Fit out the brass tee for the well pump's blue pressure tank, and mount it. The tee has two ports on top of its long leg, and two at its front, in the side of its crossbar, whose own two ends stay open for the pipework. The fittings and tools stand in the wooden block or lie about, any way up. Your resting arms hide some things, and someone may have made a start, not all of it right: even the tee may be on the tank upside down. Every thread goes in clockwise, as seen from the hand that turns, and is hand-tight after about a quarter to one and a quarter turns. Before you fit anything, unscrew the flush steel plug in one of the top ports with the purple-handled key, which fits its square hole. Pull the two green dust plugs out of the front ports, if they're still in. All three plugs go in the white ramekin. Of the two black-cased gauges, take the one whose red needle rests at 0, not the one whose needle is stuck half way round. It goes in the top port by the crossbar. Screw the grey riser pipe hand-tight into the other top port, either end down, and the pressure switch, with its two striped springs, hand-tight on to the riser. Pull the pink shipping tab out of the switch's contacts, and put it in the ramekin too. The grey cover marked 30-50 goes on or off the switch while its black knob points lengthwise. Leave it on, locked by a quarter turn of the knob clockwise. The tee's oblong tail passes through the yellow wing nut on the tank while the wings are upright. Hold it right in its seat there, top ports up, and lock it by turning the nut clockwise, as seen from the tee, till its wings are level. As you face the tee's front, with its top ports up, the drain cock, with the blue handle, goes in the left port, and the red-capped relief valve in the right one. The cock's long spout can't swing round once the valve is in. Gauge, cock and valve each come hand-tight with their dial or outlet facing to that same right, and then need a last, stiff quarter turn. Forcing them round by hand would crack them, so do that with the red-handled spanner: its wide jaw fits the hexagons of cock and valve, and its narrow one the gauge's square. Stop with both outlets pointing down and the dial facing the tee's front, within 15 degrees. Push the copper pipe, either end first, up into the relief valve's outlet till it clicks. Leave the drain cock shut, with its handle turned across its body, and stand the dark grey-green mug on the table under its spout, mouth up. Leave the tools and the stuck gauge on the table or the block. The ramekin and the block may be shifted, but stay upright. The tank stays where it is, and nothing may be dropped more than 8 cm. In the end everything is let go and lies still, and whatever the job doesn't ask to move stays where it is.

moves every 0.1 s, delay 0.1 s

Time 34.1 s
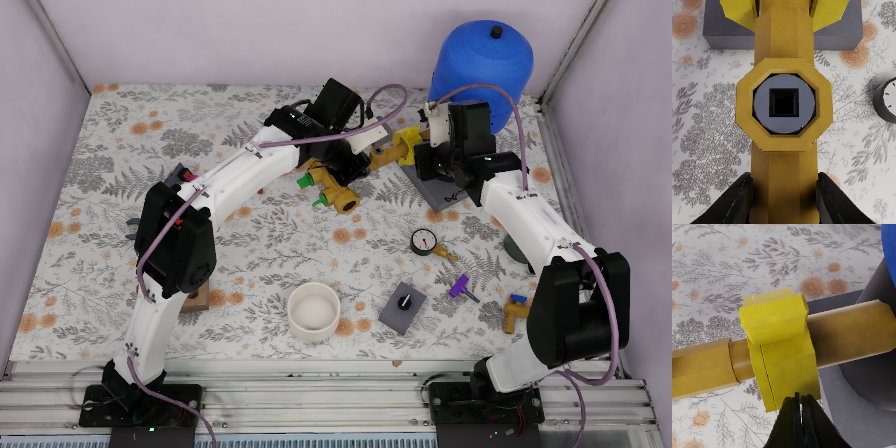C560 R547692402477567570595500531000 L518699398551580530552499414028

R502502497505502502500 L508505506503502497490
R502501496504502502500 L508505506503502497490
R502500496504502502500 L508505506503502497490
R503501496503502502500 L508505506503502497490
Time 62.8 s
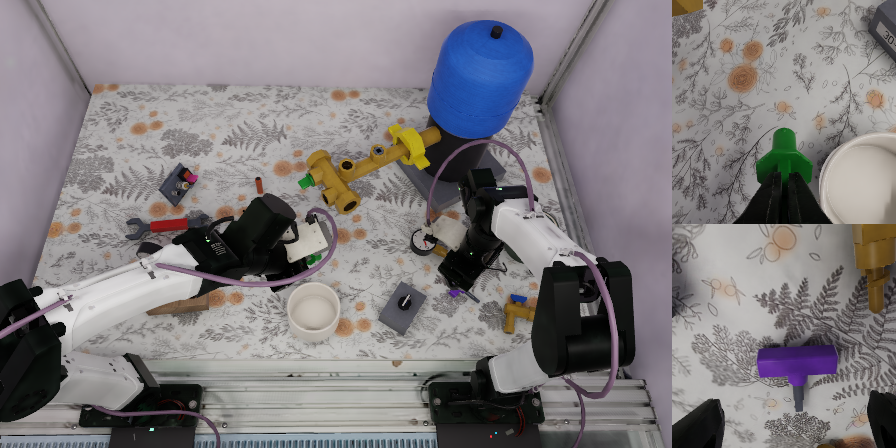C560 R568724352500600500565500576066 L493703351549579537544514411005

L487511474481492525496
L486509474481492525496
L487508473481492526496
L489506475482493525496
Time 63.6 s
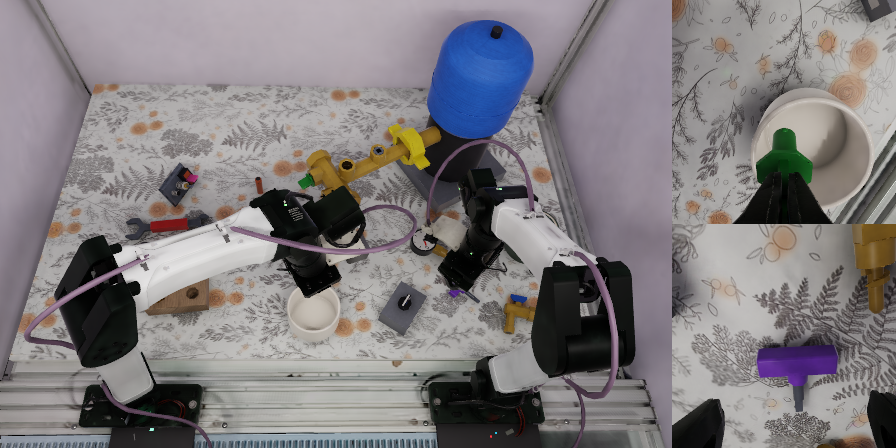C560 R568724352500600500565500576066 L498705341516598511547502412005

L492502485491496515496
L491503487493497513496
L490503488494497511496
L491502489495498510496
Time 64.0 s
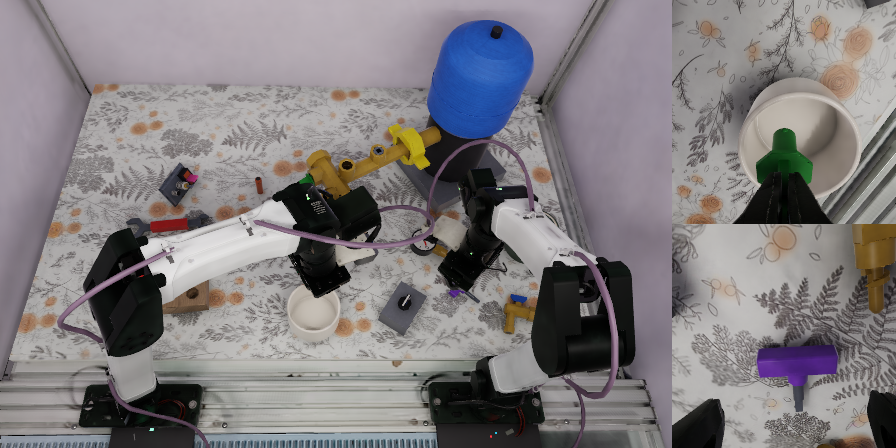C560 R568724352500600500565500576066 L500705340507600505548501413005

L495500491495498509496
L496501491496498508496
L493502491496498507496
L489502491497498506496
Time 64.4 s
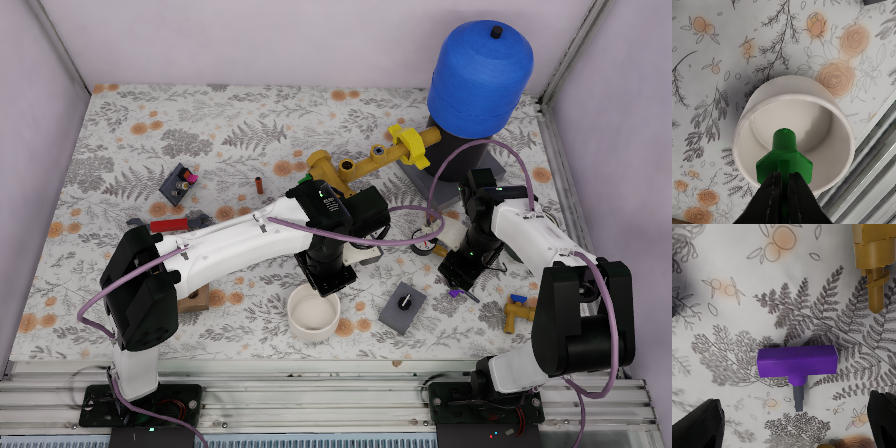C560 R568724352500600500565500576066 L501705340503600502549500413005

L489500492497499505496
L490500492498499505496
L490500492498499505496
L492500494498499504496
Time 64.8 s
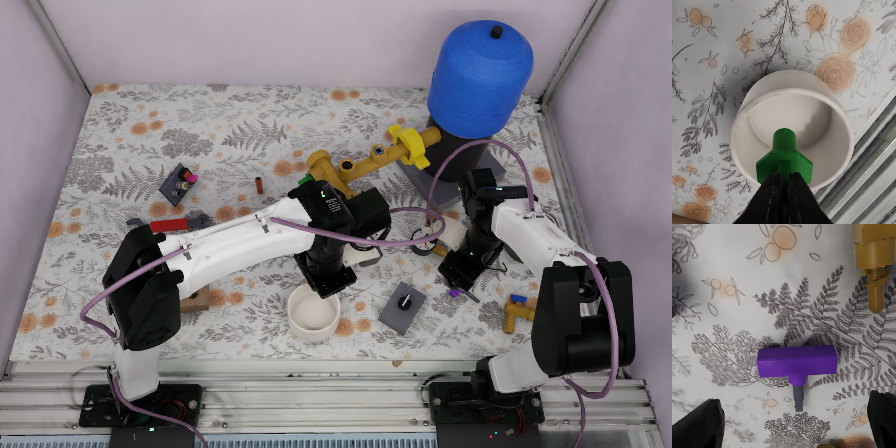C560 R568724352500600500565500576066 L500706339501600501550500413005

L494500496499499503496
L496500498
hold
hold
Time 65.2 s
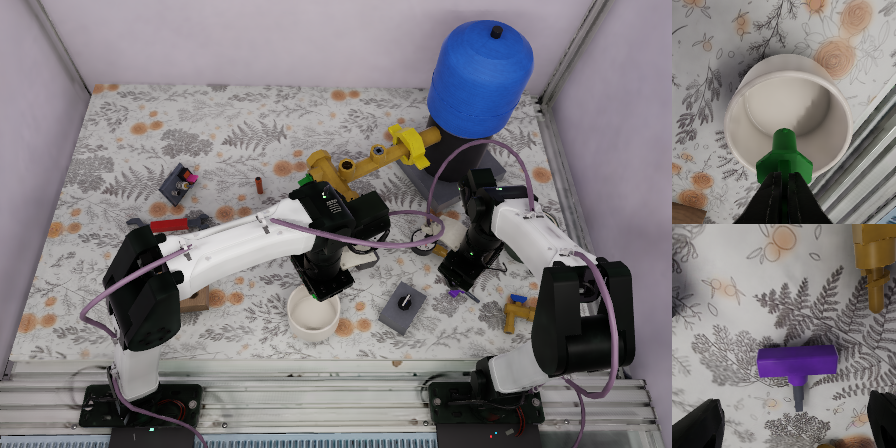C560 R568724352500600500565500576066 L499706337498600499551500414005

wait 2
L506506504502500498496
L512512506502500496496
L511521505502500497496
L507530503
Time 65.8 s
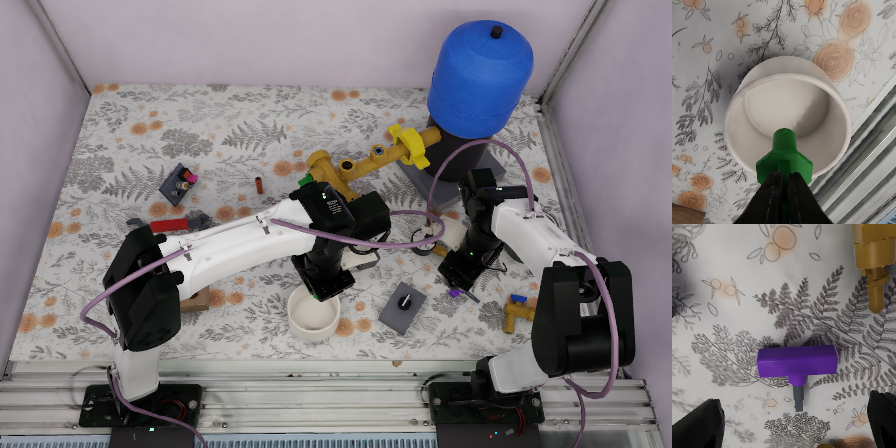C560 R568724352500600500565500576066 L500706338500600500551500414005

L502529501
L501528501499500501496
L502524502
L502523502
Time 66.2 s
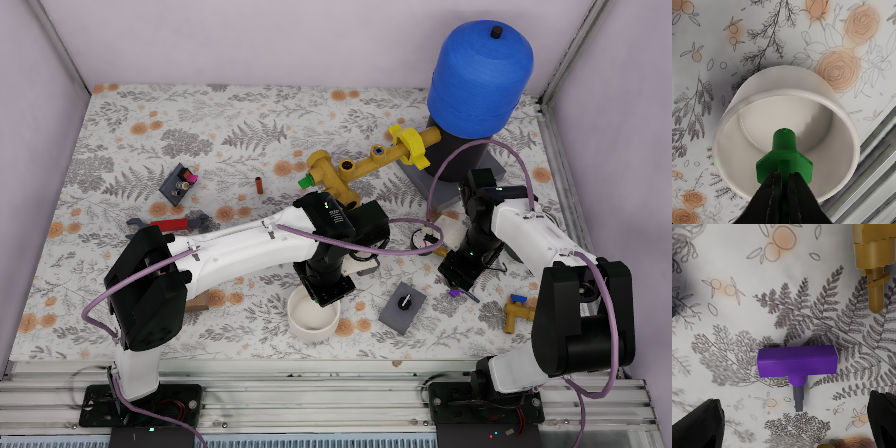C560 R568724352500600500565500576066 L500712337500600500551500414005

L499523501
L500518501
L500517501500500501496
L500516501
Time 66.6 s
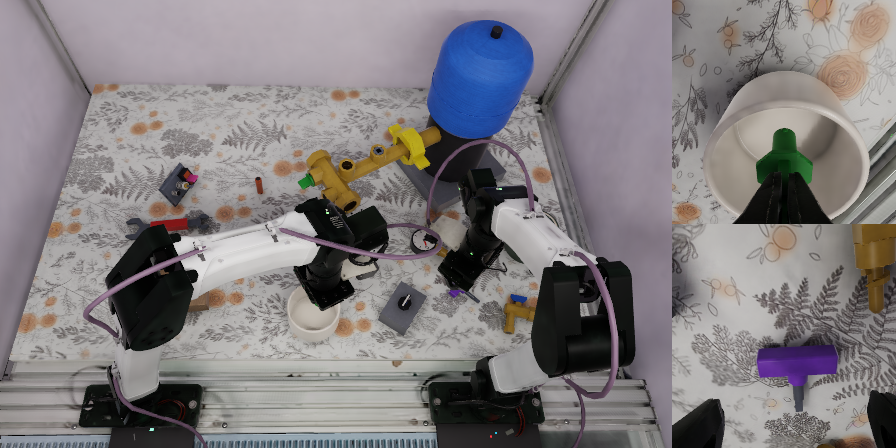C560 R568724352500600500565500576066 L500716337500600500551500414005

L498518500
L497520499499500502496
L497517500
L498514500
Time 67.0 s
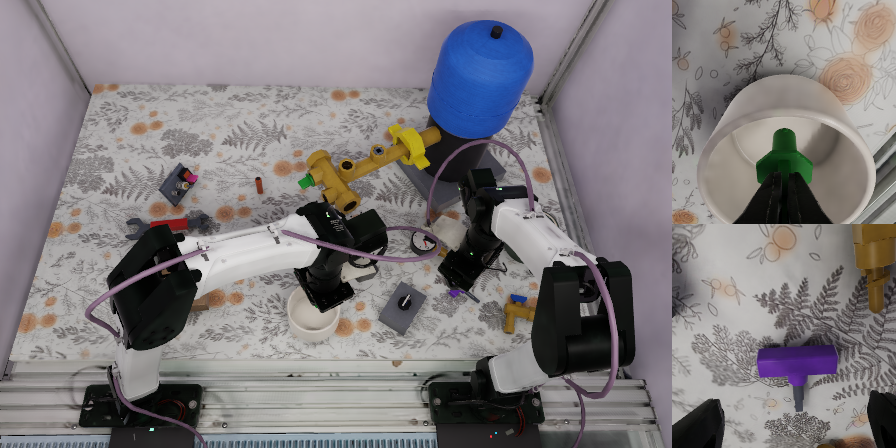C560 R568724352500600500565500576066 L500718337499600500551500414005

L498511500
L498510500
L498509500
L498509500499500501514
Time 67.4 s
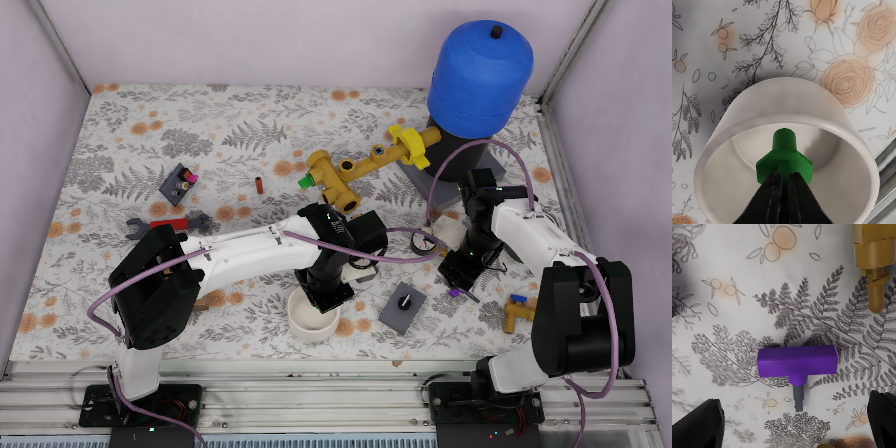C560 R568724352500600500565500576066 L500719337499600500551500414005

L498508500499500501512
L499506501500500501510
L499503501
hold
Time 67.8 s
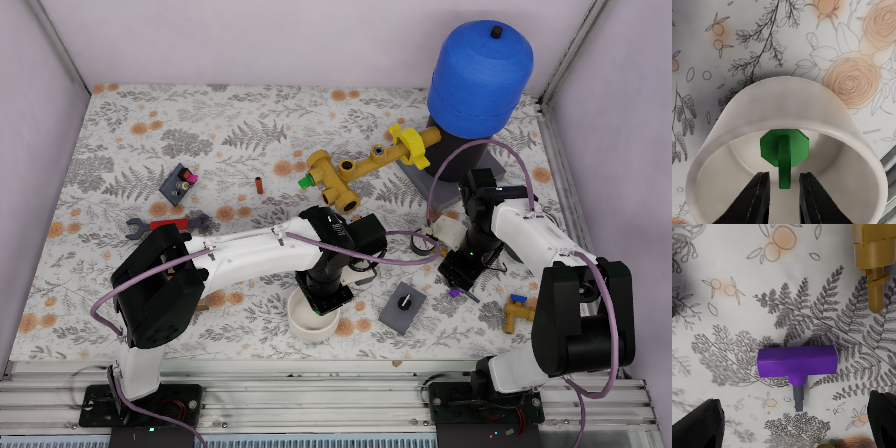C560 R568724352500600500565500576066 L500722337498600499551500414016

hold
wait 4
L496493497499500502500
L491487495497500504500
L492478495497501504500
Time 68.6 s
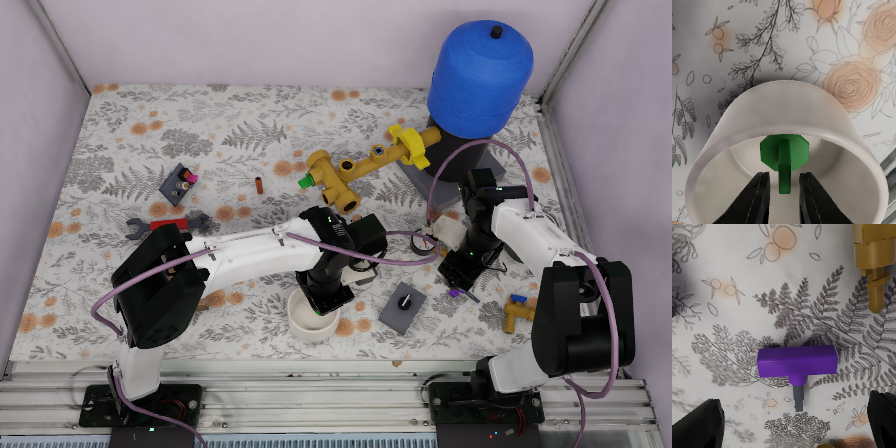C560 R568724352500600500565500576066 L499722337498600499551500414016

L495469497498501502500
L503462502500502497526
L506460505501503494526
L503458513501504490518
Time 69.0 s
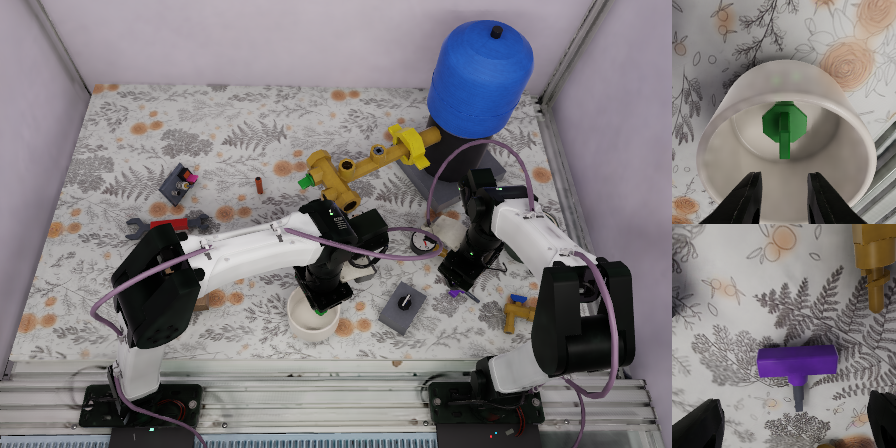C560 R568724352500600500565500576066 L499717337496600498550500414032

L501455521501504485500
L493456531502503481500
L488456537503502479500
L489460535504503479500
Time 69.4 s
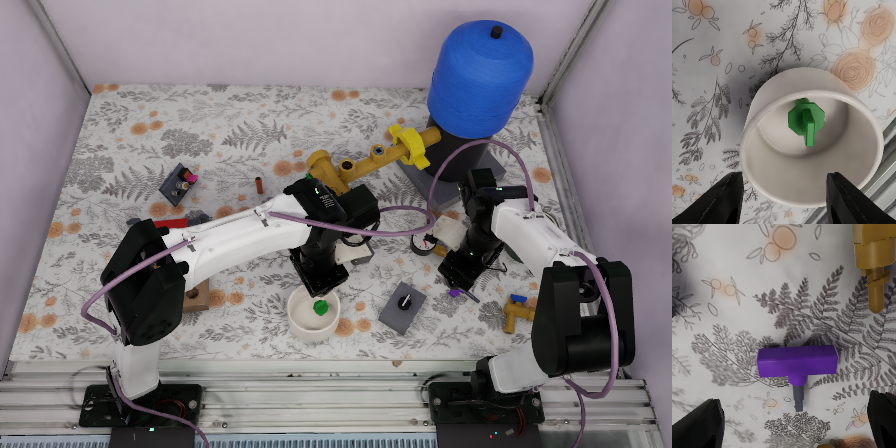C560 R568724352500600500565500576066 L497710343504600498550496413041

L490466534505503480500
L491472534505503482500
L490475537506502483500
L495478527505502486500
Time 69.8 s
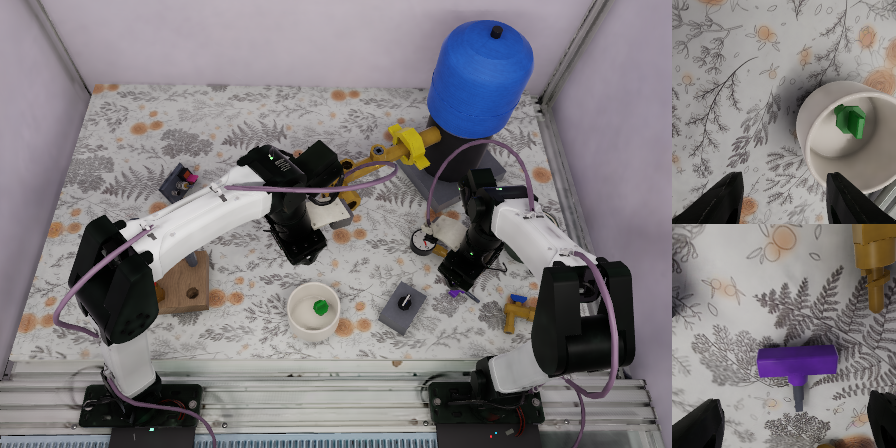C560 R568724352500600500565500576066 L491703355518598502551492415041

L497476530507502486500
L500473532508503485500
L498470541510502484500
L499467548512501483500
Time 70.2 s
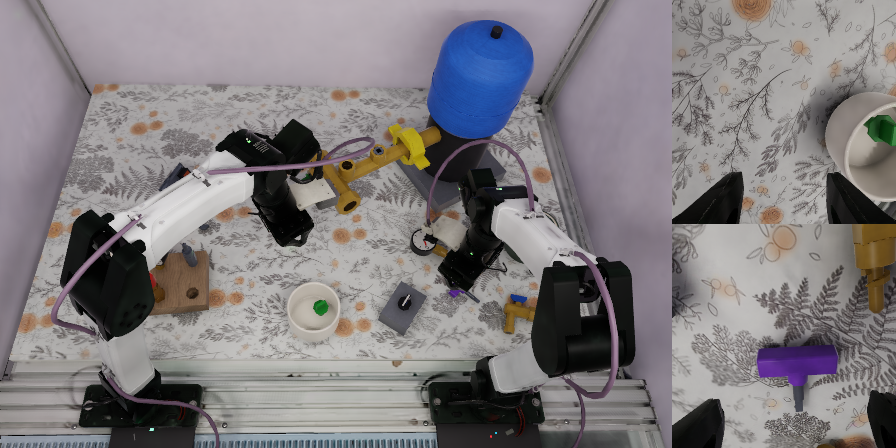C560 R568724352500600500565500576066 L487702363524597504552490415041

L504467548513501484500
L509472541512503486500
L511478534510504488500
L510484525507504490500
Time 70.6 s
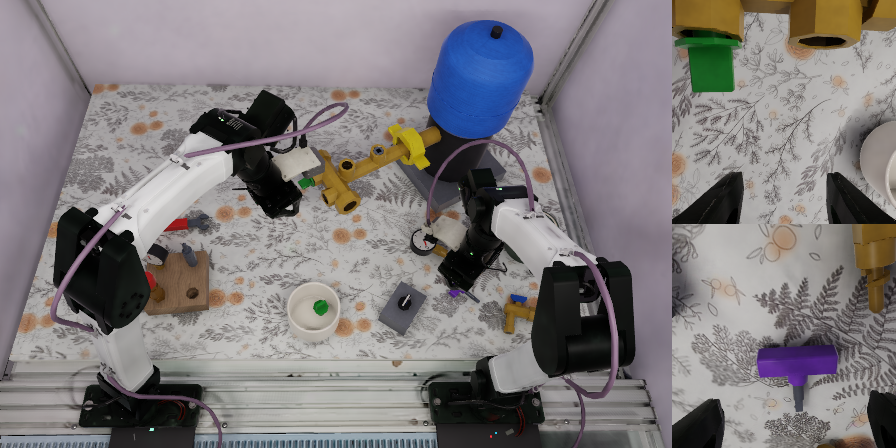C560 R568724352500600500565500576066 L484696375533593514554493416041

L509484523506503491500
L509483521506503492500
L509481522507503492500
L509483520507502492500
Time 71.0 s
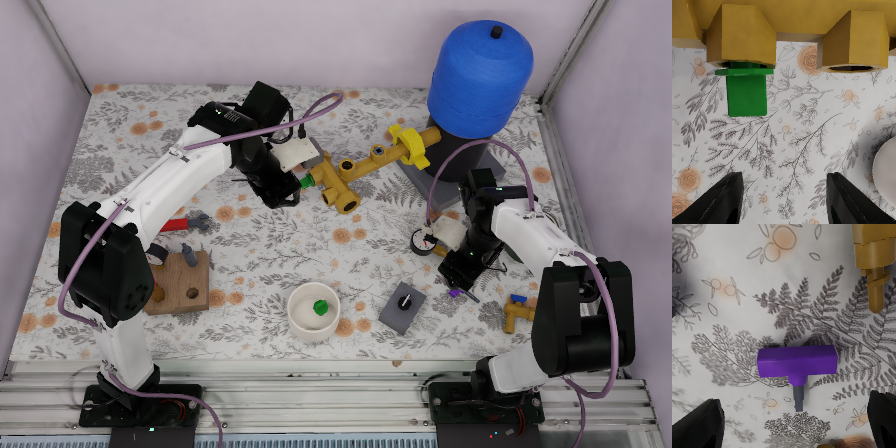C560 R568724352500600500565500576066 L484695380536592515553493416041

L508484519506502492500
L508484519506502492500
L508483520506502492500
L508484518506502493500
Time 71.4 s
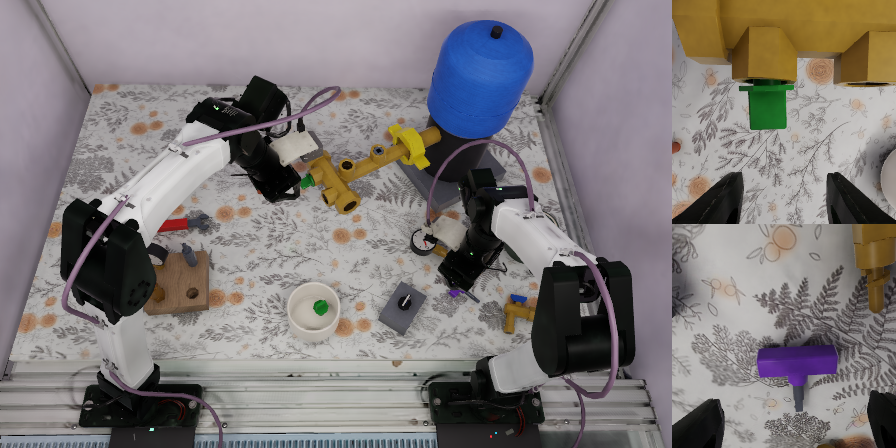C560 R568724352500600500565500576066 L484695383538591517553494416041

L508484514506503493500
L508484511505503494500
L508485510505503494500
L507485510505502494500
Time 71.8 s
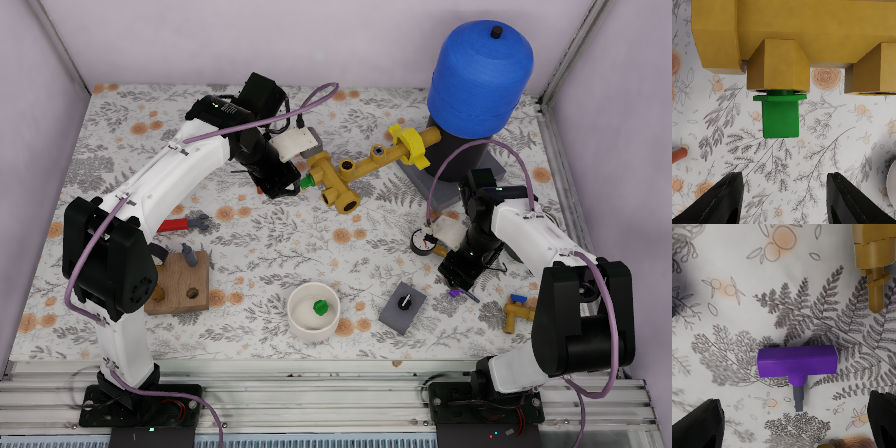C560 R568724352500600500565500576066 L484695385539590518553494415041

L507486509504502494500
L506487508504502495500
L505490506503501496500
L503496503
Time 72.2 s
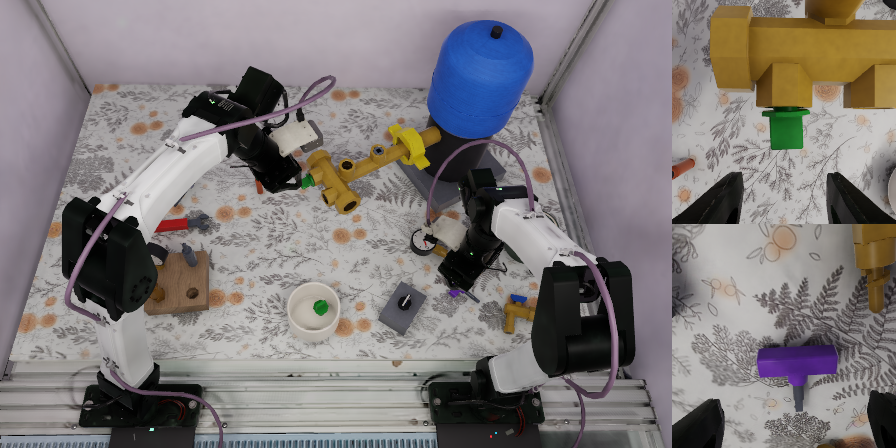C560 R568724352500600500565500576066 L485691387543588521552495414041

hold
hold
hold
hold
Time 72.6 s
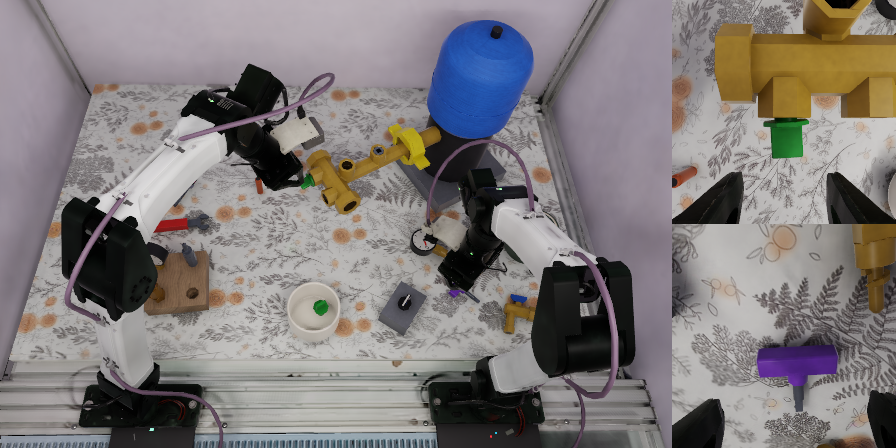C560 R568724352500600500565500576066 L486691387544587521551495414041

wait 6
L498501504506498506500
L498501509513497511500
L499502508518496515500
L501503503520496518500
L503500496521497519500
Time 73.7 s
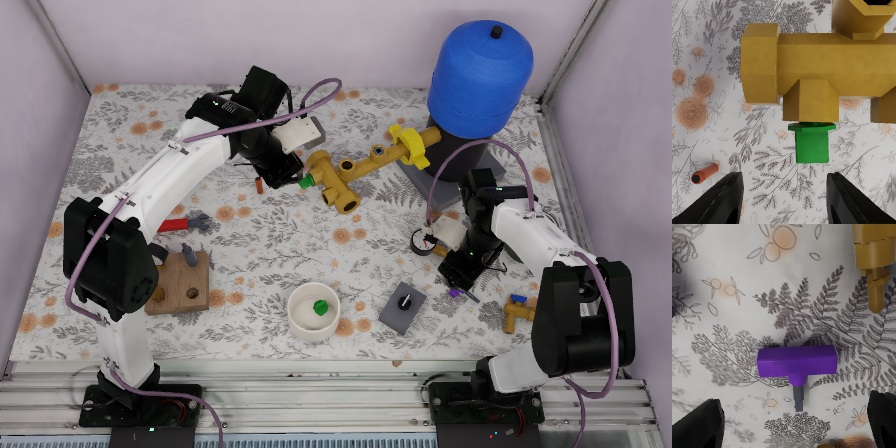C560 R568724352500600500565500576066 L486693390536589529553506415041

L501491496523497518500
L501485496523498515500
L500485495521498513500
L500488495517498510500
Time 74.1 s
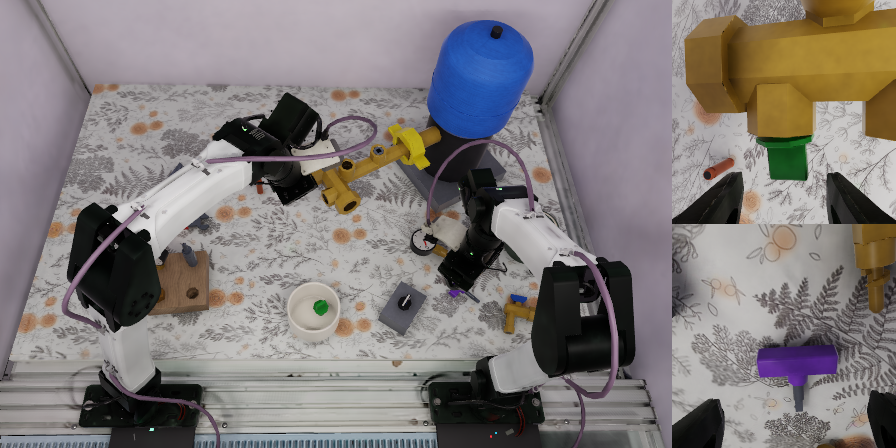C560 R568724352500600500565500576066 L489696387522589541548527417041

L500491495513499508500
L498491500511499505500
L495490504509498502500
L495492506508498501500
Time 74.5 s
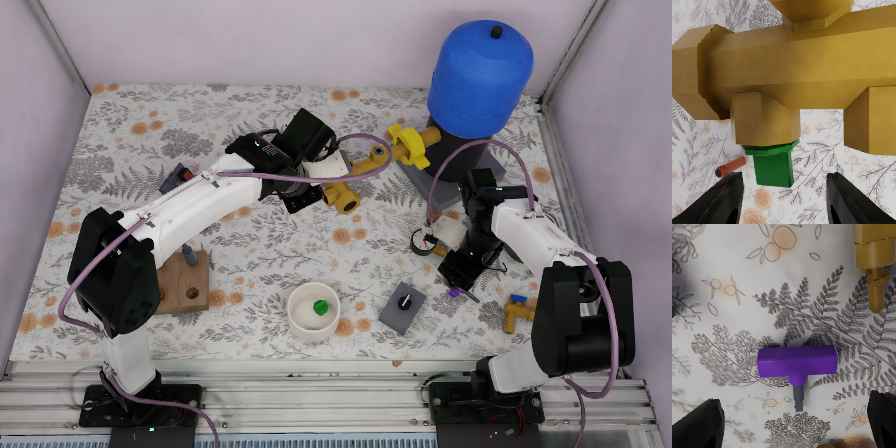C560 R568724352500600500565500576066 L490697386516586548545537419041

L496495505506499501500
L497497505505499501500
L498500504505499501500
L498503504504499502500
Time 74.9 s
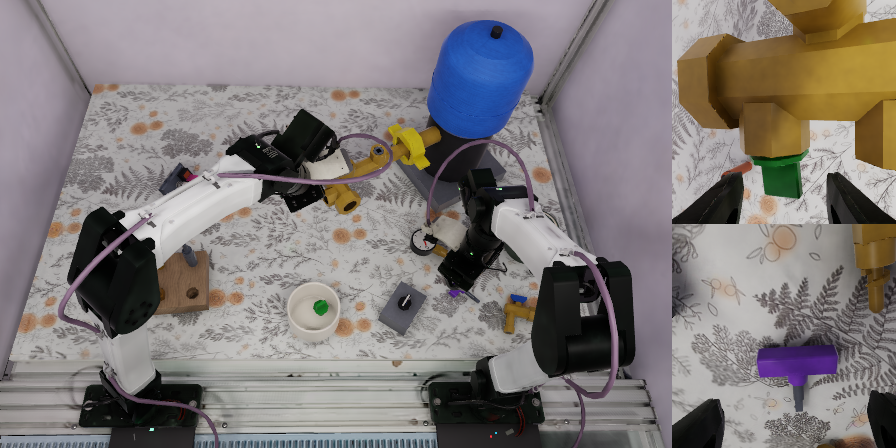C560 R568724352500600500565500576066 L491697387517585550546539420041

L497505503503499502500
L496506504502499503500
L495509504502499504500
L494510503501499504500
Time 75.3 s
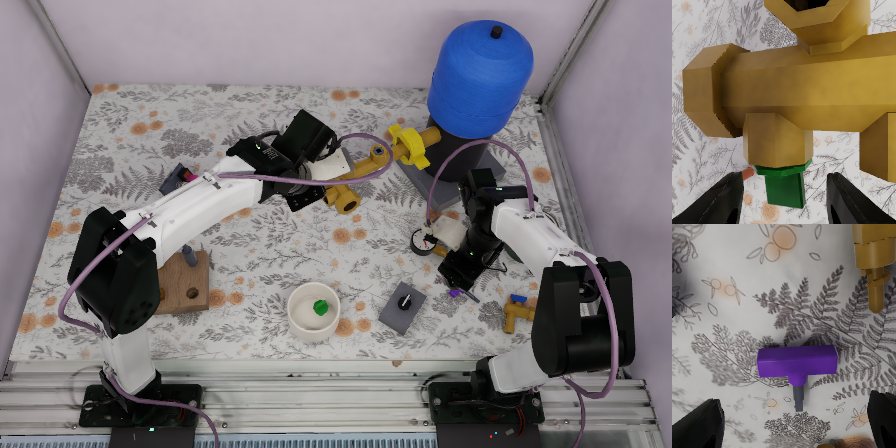C560 R568724352500600500565500576066 L492697388517584551546539420041

L494509502501498504500
L493507501501498503500
L494505501502498503500
L493505501502498503500
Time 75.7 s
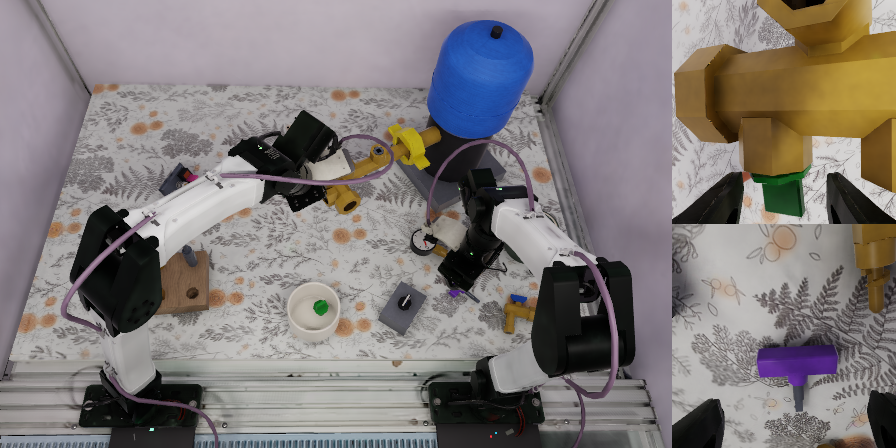C560 R568724352500600500565500576066 L492698388517584551545539420041

L494505501502498503500
L494503501501498503500
L496500501
L498498501501499501460
